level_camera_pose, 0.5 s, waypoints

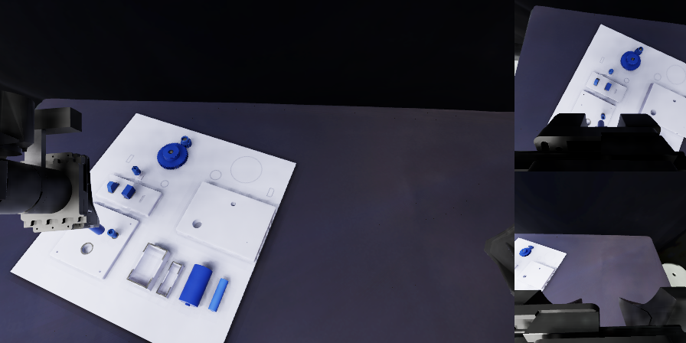R 259 305 94, 2 68 74, 100 0 -3, 73. L -273 446 188, -2 91 42, 100 -1 7, 13. Camera 538, -2 85 53, 100 3 0
R565576274502568574600500497073 L432612297498591542600499507013

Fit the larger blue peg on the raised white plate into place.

L423619293496595531599500515000
